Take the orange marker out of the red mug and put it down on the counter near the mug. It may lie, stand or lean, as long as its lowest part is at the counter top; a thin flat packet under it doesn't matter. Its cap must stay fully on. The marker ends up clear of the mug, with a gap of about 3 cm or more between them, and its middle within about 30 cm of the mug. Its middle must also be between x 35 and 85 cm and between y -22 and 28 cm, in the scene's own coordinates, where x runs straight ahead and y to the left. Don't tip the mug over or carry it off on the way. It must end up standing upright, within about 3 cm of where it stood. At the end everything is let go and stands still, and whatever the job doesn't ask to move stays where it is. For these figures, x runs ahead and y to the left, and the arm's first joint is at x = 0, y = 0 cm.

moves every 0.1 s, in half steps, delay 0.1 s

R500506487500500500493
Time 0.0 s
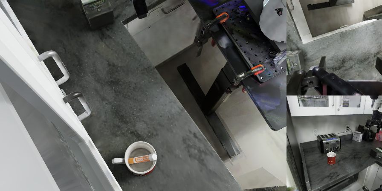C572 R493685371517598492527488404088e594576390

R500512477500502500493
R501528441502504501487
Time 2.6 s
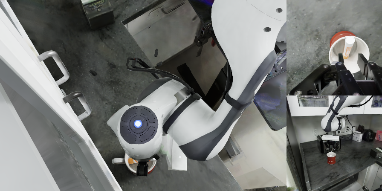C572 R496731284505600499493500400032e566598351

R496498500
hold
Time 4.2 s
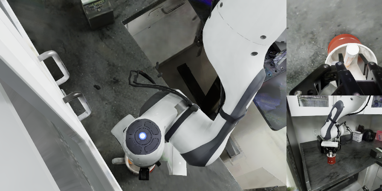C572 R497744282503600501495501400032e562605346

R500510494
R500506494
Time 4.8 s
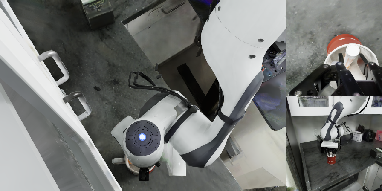C572 R497746282503600501495501400032e562606345

R503502497498498499468
R504500500498498499471
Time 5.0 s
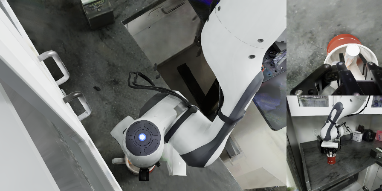C572 R497746282503600501496501400029e562606345

R504498500498500499481
R508490501498500499483
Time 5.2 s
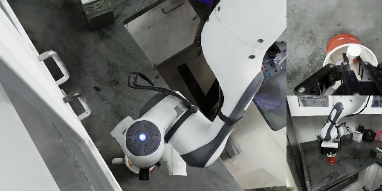C572 R497746282503600501497501400017e562606345

R513482500498500499483
R523458500498500499483
R533434502
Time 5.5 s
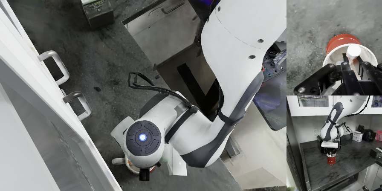C572 R497746282503600500497501400017e562606345

R543402505500502511490
R551380512502502524490
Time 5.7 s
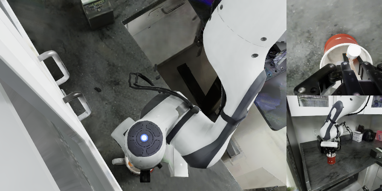C572 R497744280502600500498500400017e562605345

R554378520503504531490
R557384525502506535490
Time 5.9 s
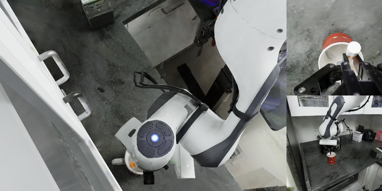C572 R499735278496600499500499400012e568600347

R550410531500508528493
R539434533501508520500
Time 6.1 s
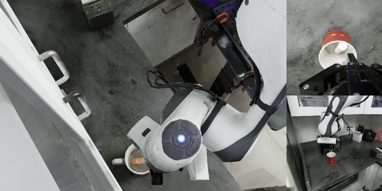C572 R502727277487599500500500400000e574595349

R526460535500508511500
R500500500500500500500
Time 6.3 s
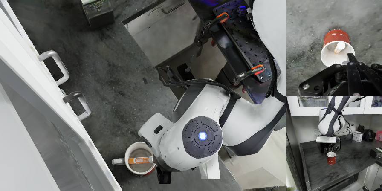C572 R505723278483599500500500400000e578591351

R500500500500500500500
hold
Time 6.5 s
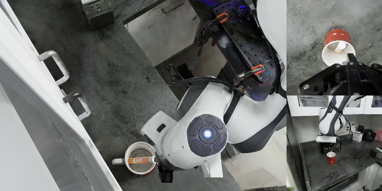C572 R505722278482598500500500400000e579591352

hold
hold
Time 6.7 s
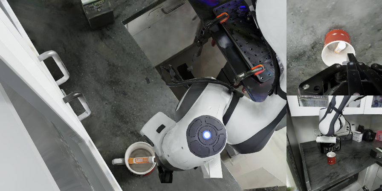C572 R505723278482598500500500400000e579591351

hold
R490508503500504496532
R480516508499506491532
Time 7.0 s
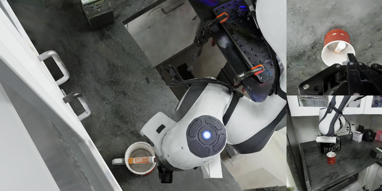C572 R505723278482598500500500400002e579591351

R457538514498516478529
R437556521498526465519
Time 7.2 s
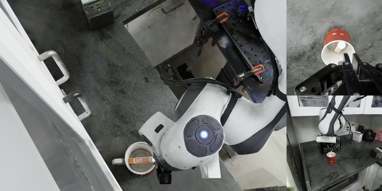C572 R504723278484599500499499400017e577592351

R442560519500524466510
R456560509500518472500
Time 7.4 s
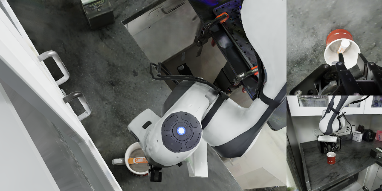C572 R499727281491600500492499400032e573594350

R482542496499510480500
R502524488499506487500
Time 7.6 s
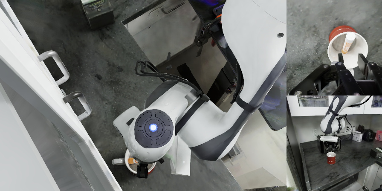C572 R495730283496600500488500401032e569597349

R509506486499502491500
R512498491501502492500
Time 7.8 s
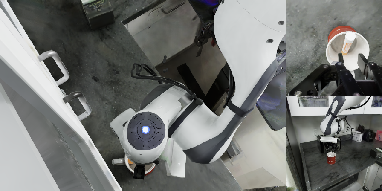C572 R494734282499600500487499401032e567600348

R510494497501502492500
R508496501500502494500
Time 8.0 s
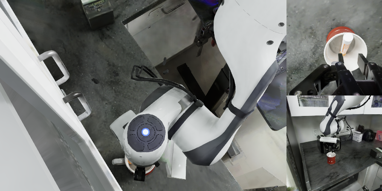C572 R495734281499600500487500401032e567600347

R506498502
R503500503
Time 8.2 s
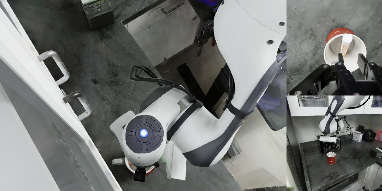C572 R495733281501600500486500401032e567600347

R503500503
hold
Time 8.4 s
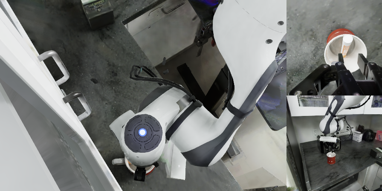C572 R495733281501600500486500401032e566600348

hold
hold
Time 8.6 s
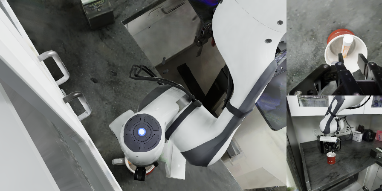C572 R495733281502600500486500401032e566600348

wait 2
R500508500
R501518498500496500500
R503542497500490500500
R504564495500484500500
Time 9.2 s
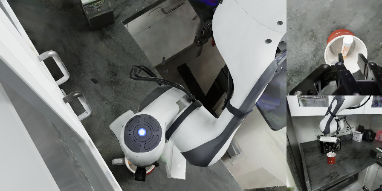C572 R496734281502600500487500401032e566601348

R502572494499488502500
R498570493499492504500
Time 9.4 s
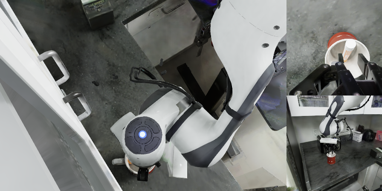C572 R497738281503600501491501400032e565602347

R495556492
R493542491
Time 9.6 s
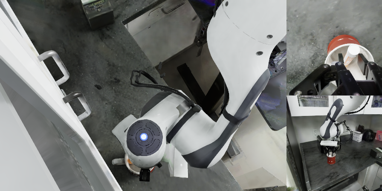C572 R498743282504600501493501400032e564604345

R491526490
R490518492
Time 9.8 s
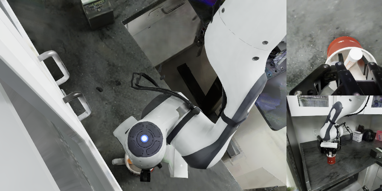C572 R498746282504600501493501400032e563606344

R490510492
R491506495
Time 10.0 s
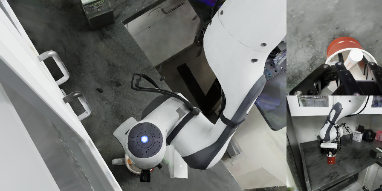C572 R498747281504600501493501400032e563606344

R491504495
R493504495
R493504495497500503468
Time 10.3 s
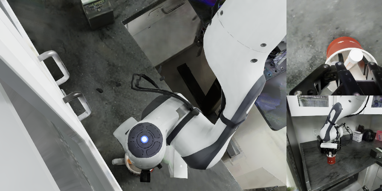C572 R498747281503600501493501400032e563607344

R494504498499500504468
R496504499499500504471
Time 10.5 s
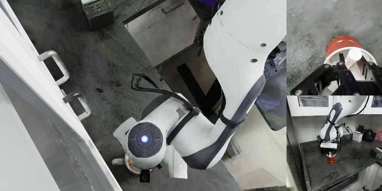C572 R498746281503600501493501400024e563607344

R496504499499500502481
R498504499499500502483
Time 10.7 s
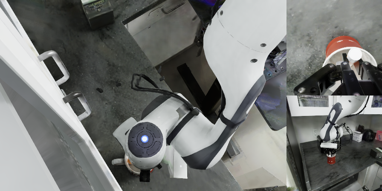C572 R498746281503600500493500400017e563607344

R498504499499500502483
R497504501499500502483
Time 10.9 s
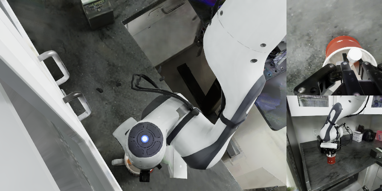C572 R497746281502600500493500400017e563607344

R499504502
R501504503
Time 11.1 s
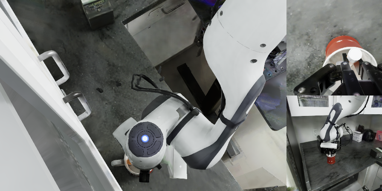C572 R497746280502600500493500400017e562607344

R503504503
R502504505
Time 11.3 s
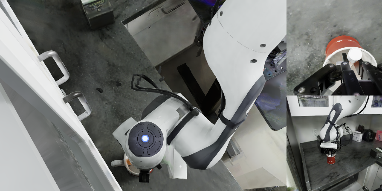C572 R497747280502600499493500400017e563607344

R507496505
R511488504
R520464503
R531440503
R542406503501500513490
R547378505504500525490
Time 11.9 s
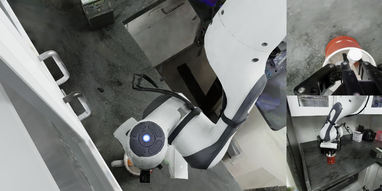C572 R498745280501600499494499400017e564605344

R550370510505502534490
R552374515506504536490
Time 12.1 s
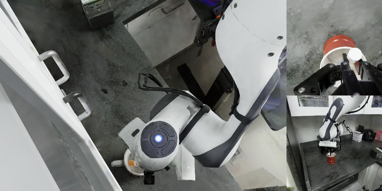C572 R500738278495600499495499400017e568601345

R544400520502504529490
R534424523501506520490
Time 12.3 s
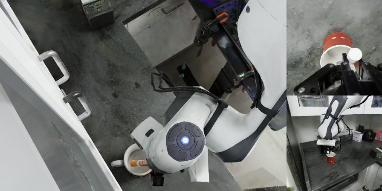C572 R503730277486599500496500400017e575596347

R519450524500506511490
R506466524502506507490
